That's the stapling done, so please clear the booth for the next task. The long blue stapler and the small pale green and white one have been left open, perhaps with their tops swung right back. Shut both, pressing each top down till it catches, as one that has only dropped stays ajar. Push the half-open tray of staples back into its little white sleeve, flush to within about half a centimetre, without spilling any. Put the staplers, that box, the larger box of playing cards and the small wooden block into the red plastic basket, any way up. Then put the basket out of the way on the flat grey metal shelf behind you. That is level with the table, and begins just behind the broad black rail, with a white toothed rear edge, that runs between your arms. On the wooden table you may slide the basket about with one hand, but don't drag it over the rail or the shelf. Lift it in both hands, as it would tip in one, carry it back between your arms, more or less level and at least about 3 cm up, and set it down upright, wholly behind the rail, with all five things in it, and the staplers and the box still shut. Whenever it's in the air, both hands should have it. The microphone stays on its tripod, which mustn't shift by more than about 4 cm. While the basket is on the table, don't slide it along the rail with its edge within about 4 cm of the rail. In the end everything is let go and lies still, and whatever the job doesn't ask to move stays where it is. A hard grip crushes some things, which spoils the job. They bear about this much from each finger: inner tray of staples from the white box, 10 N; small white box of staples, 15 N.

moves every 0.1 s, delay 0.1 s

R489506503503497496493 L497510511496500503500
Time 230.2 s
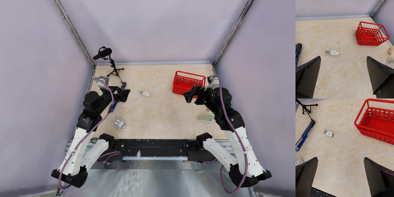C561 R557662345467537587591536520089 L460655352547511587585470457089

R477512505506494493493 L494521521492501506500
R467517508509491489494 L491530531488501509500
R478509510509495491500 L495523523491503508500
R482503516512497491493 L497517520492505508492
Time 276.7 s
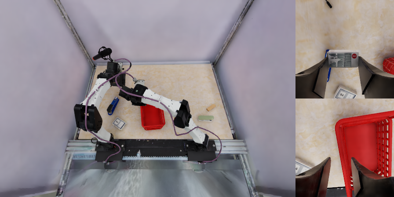C561 R482701352506583555600498493039 L444699389507581559599499489054

R502502498
R501502498
R501501498
hold
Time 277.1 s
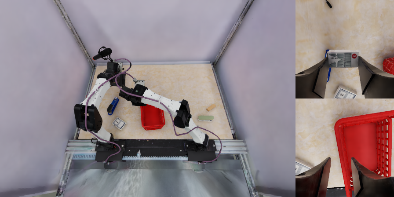C561 R483701352506584555600497493039 L444699389507581559599499489054

hold
R515497499499503500505
R530494500500506500505
R543488501500509501500
R533477505503508505500
R532470510505509508500
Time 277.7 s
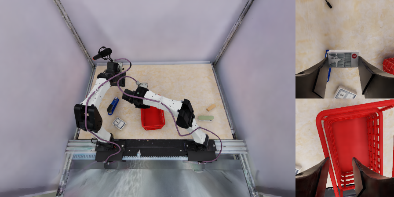C561 R491705349513585551599491491044 L444699389507580559599499489054

R535474511505510507500
R544481509504511503500
R535484509503510503500
R536483510504510503508 L511498493
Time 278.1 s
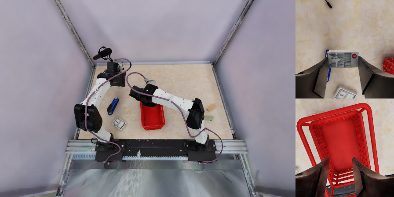C561 R501699350514584552598494483044 L444699389507580559599499489054

R539484509504510503508 L523497486500498500500
R548485507504511501506 L533496480500497500500
R538484508505510502500 L528493482
R538484509505510502505 L526490480501495499500
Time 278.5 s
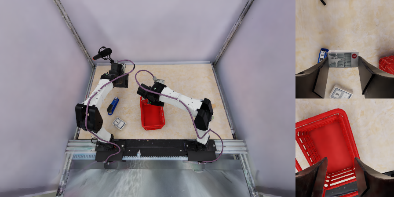C561 R513697350518584551597495475052 L451700387508581558599499488054

R540488508505510501505 L524488477502493500500
R549492507503511500500 L529489472501492500500
R539490508504510501500 L524490475501495501500
R539489508505510502500 L523491475500494501500
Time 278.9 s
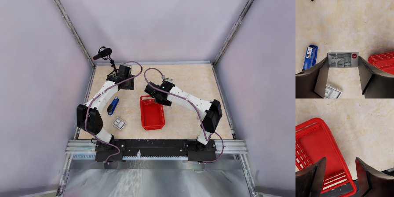C561 R524696351523584550594495466056 L461699382507581559599498490054

R540491507505509501500 L520492475500492501500
R548495506504510500500 L525492472500492501500
R538493507503509500500 L521491476501494501500
R538492508504509500509 L520490478501493501500
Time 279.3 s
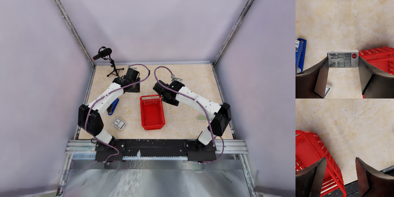C561 R536695351527583549590496458056 L471700376505581558600499493054

R539493507504508499509 L520489479502492501500
R548497505503509498506 L526489476502491501500
R540494505503507499500 L522488481502493501500
R540493506503506499500 L523488484502493501500
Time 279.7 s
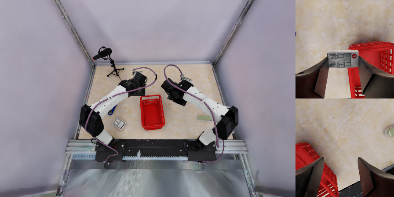C561 R548695352531582547586497448065 L480700369504581558600498496054

R540494505503506498500 L522490485501492502500
R547497505502507498500 L527492481501491503500
R538496504502506498500 L522492483501493503500
R537496505502505498508 L520493482501493502500
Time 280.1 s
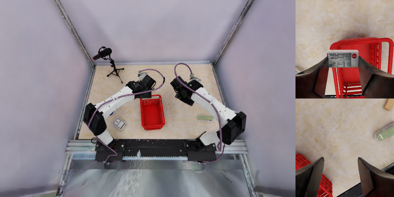C561 R560694353536582545580498441065 L490699364502581559600498499054

R537498504502505498508 L518492482501492503500
R546501504501506498507 L525490480502492503500
R538499504501505499500 L521491483502494503500
R535500504502504499516 L508493488501495503500
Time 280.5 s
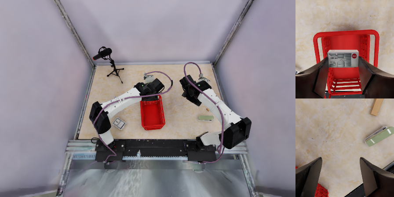C561 R575694353542580542573497432073 L501698358501581558600497502054

R533504505502503500515 L493493496501494504500
R540510504501505500511 L488491501502495504500
R532506505501504501500 L490491502503496503500
R529507507502503501500 L491492502502497503500
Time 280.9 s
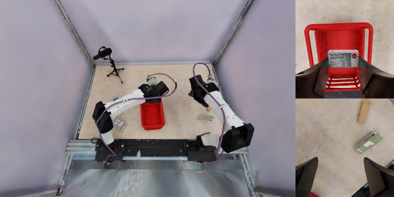C561 R585697353546580539569496427088 L502699356499582558600498505054

R528511508503502501500 L493492501502498503500
R536517507502504501500 L495493501
R529512506502503501500 L497497501
R527511510504502501500
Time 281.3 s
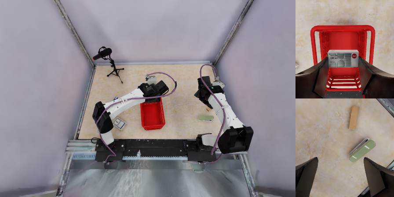C561 R595701352550579535563495422088 L500696357496580559600500507054

R527513511504501501500
R534519510504503501500
R529513509504503501500
R527514512504501501500
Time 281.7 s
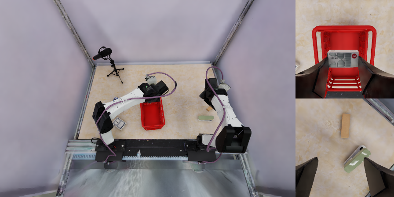C561 R606708352553579531556495417088 L500696357495580560600501507054

R527517515504501501500
R532523513504502501500
R528519511503502500500
R518518515504499500500
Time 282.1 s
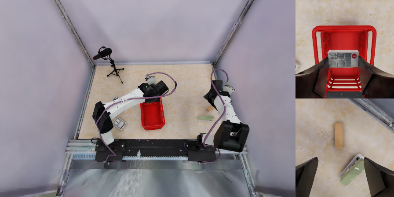C561 R613713352554579528552495415088 L500696357495580560600501507054

R510515519505497500500
R507517518505497500500
R505516515504497501500
R506512514504498500500
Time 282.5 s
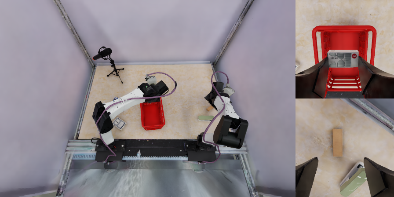C561 R616720354554579528552495415088 L500696357495580560600501507054

R507508513504498500500
R506508512504498500500
R506508510503499500500
R506508510503499501500
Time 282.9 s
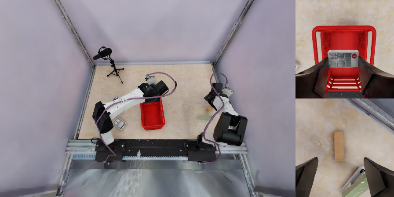C561 R617723356555579529552496415088 L500696357495580560600501507054

R506508510503499501500
R505505509503499501500
R504502507503498501500
R503500507503498501500
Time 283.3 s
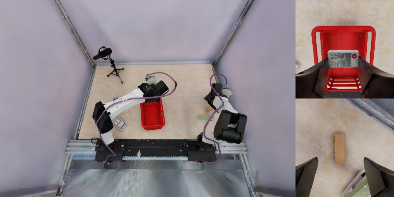C561 R618726357555579529551496414088 L500696357495580560600500507054

R503499506502498501500
R503499505
R502499505
R502499505
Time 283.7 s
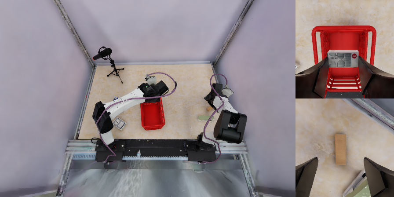C561 R618726357554579530552497414088 L500697357495580560600501507054

R501499505
R501499504
R501499502
R501498502
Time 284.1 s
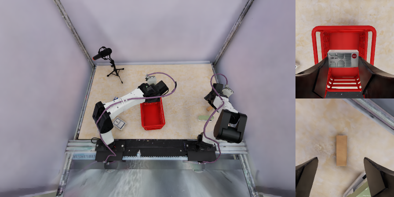C561 R618726358553579531553498415088 L500697357495580560600501507054

R500498502
R500498501
R500498501
R500498501
R500498501
R500498501
R500498501
R500498501
R503513501501501499462 L501515500
R505528502501501499462 L502529500
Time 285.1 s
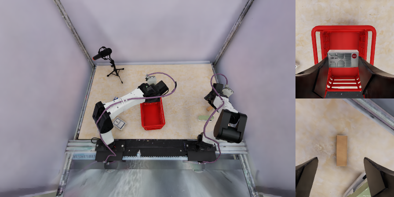C561 R619726358553579531553498415083 L500697357495580559600500507054

R506537502501501500472 L502537500
R504538497 L505538502
R503529497 L508537505503500496500
R502518500 L509535506503500496500
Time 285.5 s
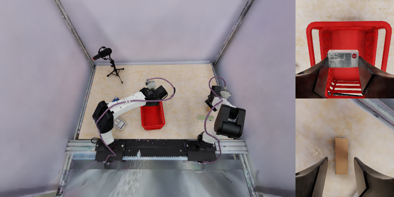C561 R620735359553579530552498415050 L498709355492581558600504507054

R501512500 L509538506503500496500
R499511496 L510539507503500496500
R499509495 L509539506503500496500
R498509493 L508541505502500497500
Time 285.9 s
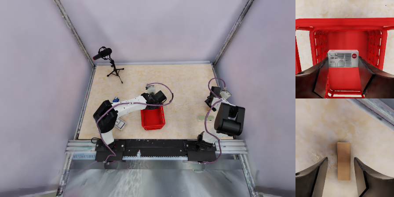C561 R620736361554577533552500415050 L498721355493581558600503507054

R498509492 L509541506502500497500
R498510491497499501500 L510532506502500497500
R498509492497499501500 L509526506502500497500
R499506495 L508520505502500497500
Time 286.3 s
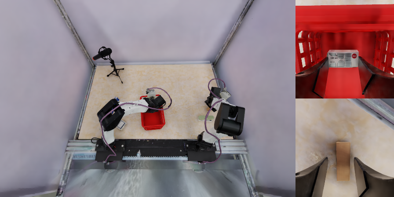C561 R620738360554578532552500415050 L498734355493581558600503507054

R499502498 L507511505503500497500
L505507504
R500499500500500500460 L504504503
R500499500500500500460 L503502503
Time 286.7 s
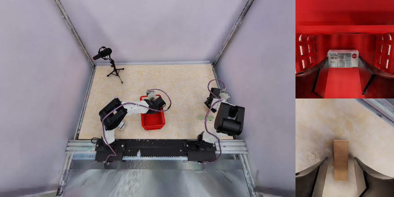C561 R620739359553578532553499415045 L499737356495580559600501507054

R500499500500501500460 L502502502
R500499500500501500476 L500502501
R500499500500501500476
R500499500500501500476
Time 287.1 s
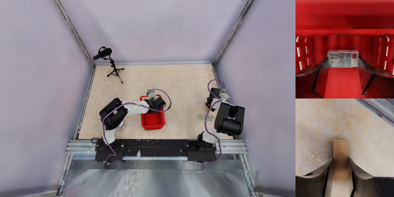C561 R620739359553578532553499415025 L500738356496580560600500507054

R500486500
R500474500
R500461501 L499500501500500500508
R501452504 L499500501500500500508
R501463503 L499500500500500500507
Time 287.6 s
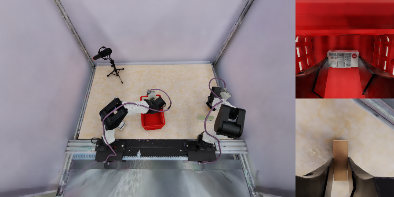C561 R620733358553579531553498415025 L500738356496580560600500507058

R500479498
R482477495497496500490 L499476500
R466463496497491500490 L500452500
R453445499499488499490 L500429500
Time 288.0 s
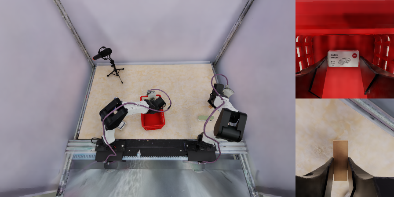C561 R619726358552579531554498416025 L499738356495581559600502507061

R447434502501487498490 L504407503
R466453497500493498490 L502423502502499497500
R466463490496494498490 L496427497
R463466486494494497490 L490433493498499503500
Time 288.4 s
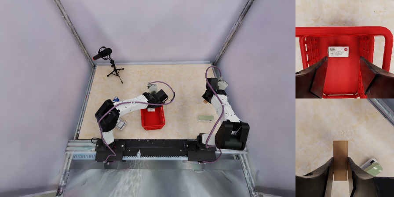C561 R603709362546577543567501426025 L503717358497579561600498507061

R456465489495491497490 L480440488497495503500
R453464494498490497490 L472446485497491500500
R461472491498493497490 L460462479496487501500
R475481490498497496490 L464471480496488501500
